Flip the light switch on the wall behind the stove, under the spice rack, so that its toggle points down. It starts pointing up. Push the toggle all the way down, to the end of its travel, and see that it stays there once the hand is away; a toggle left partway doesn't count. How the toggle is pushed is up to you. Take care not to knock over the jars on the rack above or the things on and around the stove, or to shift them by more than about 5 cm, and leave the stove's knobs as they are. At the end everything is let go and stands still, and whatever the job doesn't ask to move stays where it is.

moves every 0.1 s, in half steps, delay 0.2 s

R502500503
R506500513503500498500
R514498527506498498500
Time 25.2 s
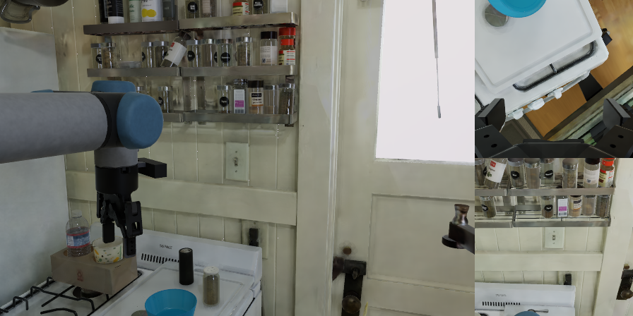C512 R444584426498600496564498423085

R523498543509498496500
R529498555514496495500
R537498569517496493500
R541494582521496492500
R548494591523496491500
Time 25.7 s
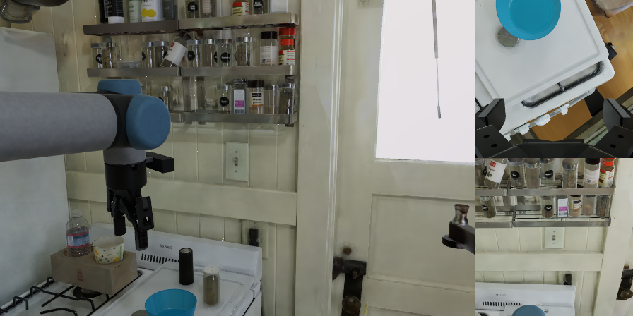C512 R448584435502600503565502424085

R552490601525494490500
R556490607525494487500
R559486615527492486500
R559486618531492485500
R561482621533490484500
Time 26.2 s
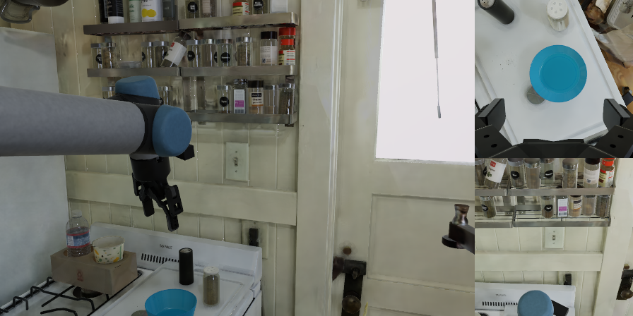C512 R460581457510597523569510428085

R562482622534492483500
R562478622533490481500
R560478619533490481500
R557478614535490480500
R553478609535490480500
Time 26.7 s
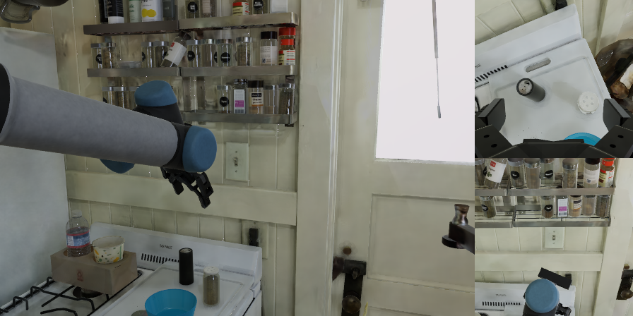C512 R474576486520585549576518438085

R550478605534490478500
R546478600533488477500
R542480590533490477500
R536482582533488477500
R529484572533490477500
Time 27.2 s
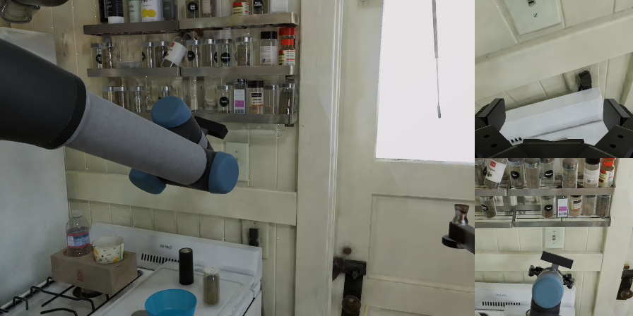C512 R486570510528563572584520450085

R525488566531490475500
R521490557530492476500
R516492547528492478500
R511494539527492479500
R506498533524492478500
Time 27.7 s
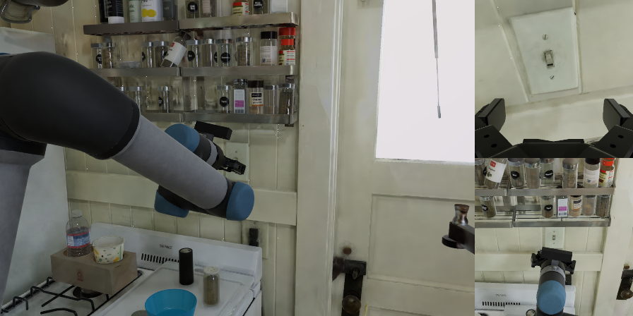C512 R492565526532536587591514461085

R504502527521492481500
R502504520519494482500
R500504514518496484500
R498506511517496486500
R497506510514496488500
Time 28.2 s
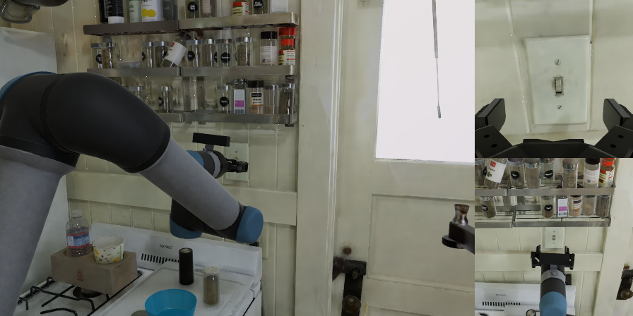C512 R494564532531514594595505468085

R497508507510496490500
R498508504505498494500
R498508501
R498506501
R500506500
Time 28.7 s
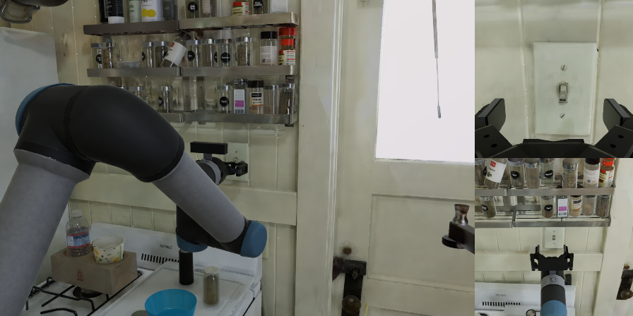C512 R493564534530502596596500470085

R500506500
R500504500
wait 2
R505494507502500499466
R509484513502500499466
R513476518502500499468
R514476517502500499460
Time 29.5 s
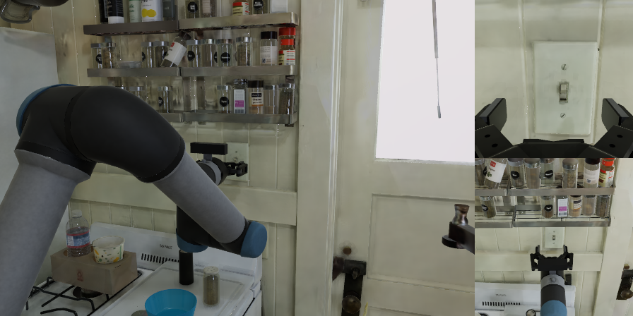C512 R493564534529502596596500471075

R514474517502500499470
R514474517502500499473
R513482515502500499467
R512490514502500499479
R510498510502500499481
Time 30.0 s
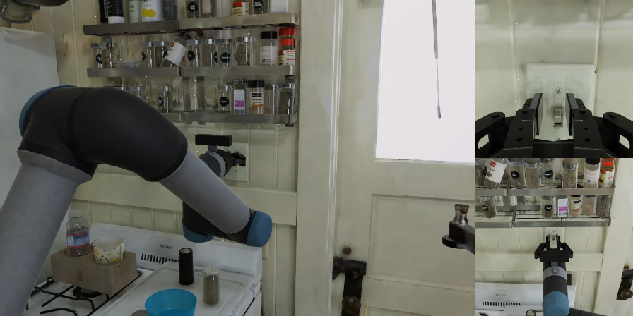C512 R496559538529501596596500471021

R507496510
R505496507
R503496505
hold
R501500502
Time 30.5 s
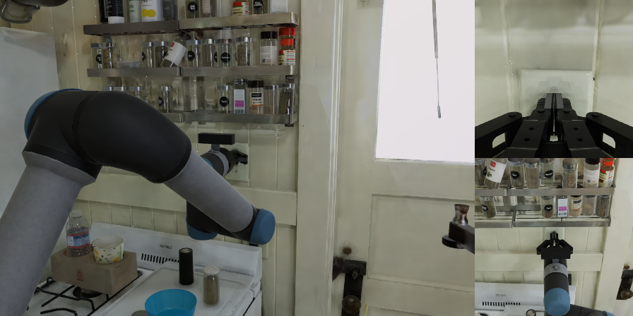C512 R498558540529500596596499471001

R501500502
R501502502
R500504500
R500508500
R500510500
R500508500
R499508498
R499508498
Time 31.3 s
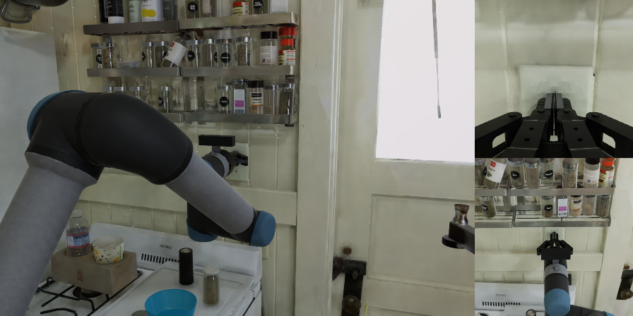C512 R498559541529500596596499471001

R499510498
R499510498
R499512498
R500512497
R502512499
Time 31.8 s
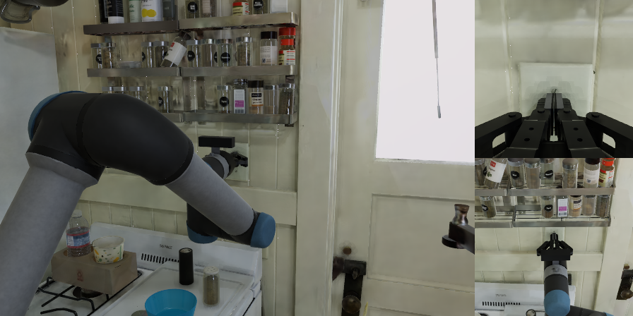C512 R498560540529499596596499471001

R500512500
R499512498
R499510498
R499510498
R500510500
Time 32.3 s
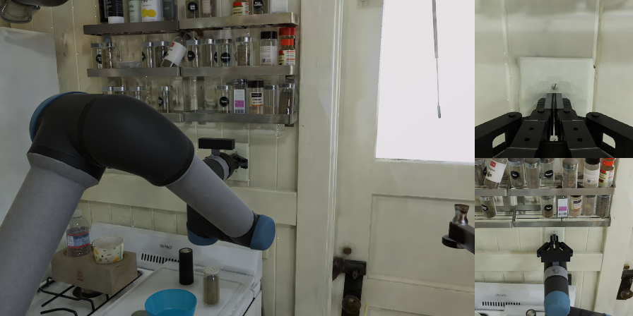C512 R498561540529499596596499471001

R500510500
R499510498
R500508497
R500506497
R500504500
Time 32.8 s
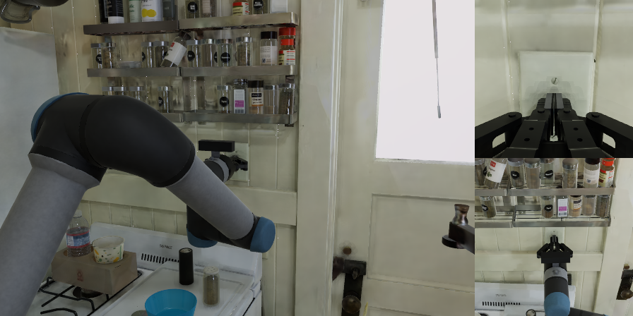C512 R498562540529500596596499471001

R500504500
R500504500
hold
R496494491498500501524
R494486482498500501524
R491478474500500500523
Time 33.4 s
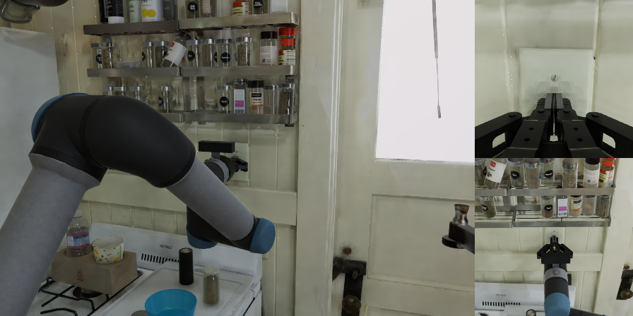C512 R498563540529500596596499471002

R494482482503500500509
R493480480503500500534
R494478477500500500534
R492472471500500500533
R493472473500500500520
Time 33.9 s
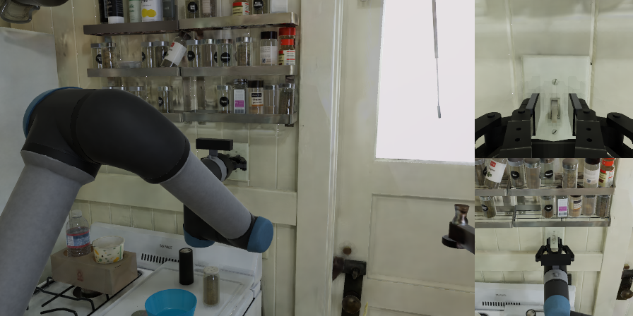C512 R496561536529500596596500471033

R492472471502500499507
R493480480
R493480480502500499526
R495478479500500500526
R492472471500500500524
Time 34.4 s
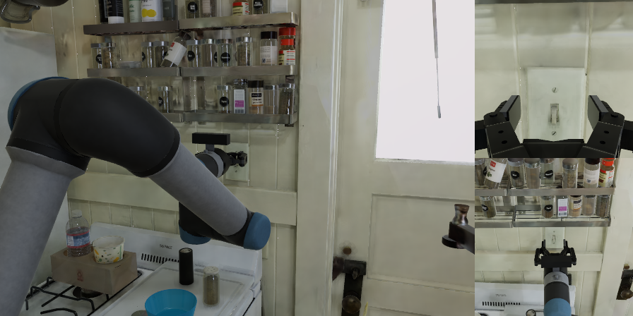C512 R495557530530500596596500470060

R493478480500500500510
R496486491
R499492498
R499492498
R499492498
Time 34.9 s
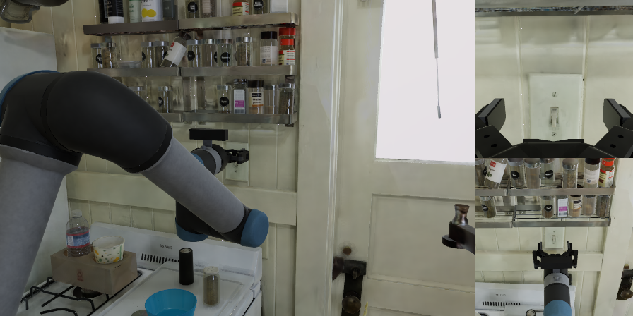C512 R494554527530501596596500470085

R499492498
R499496498
hold
hold
hold
hold
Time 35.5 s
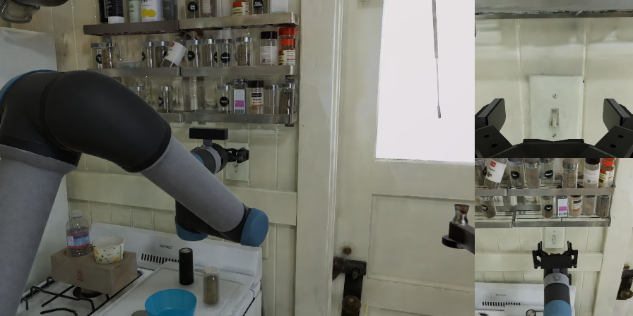C512 R493553527530501596596500470085

hold
hold
hold
hold
hold
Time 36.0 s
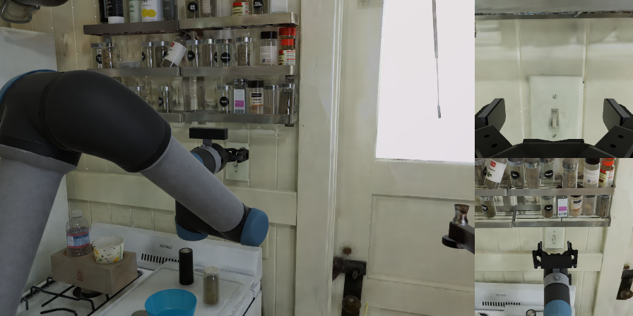C512 R493553527530500596596500470085

hold
hold
hold
hold
hold
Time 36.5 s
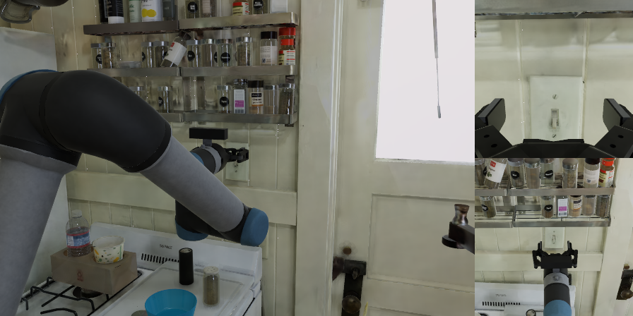C512 R493553527530500596596500470085

done
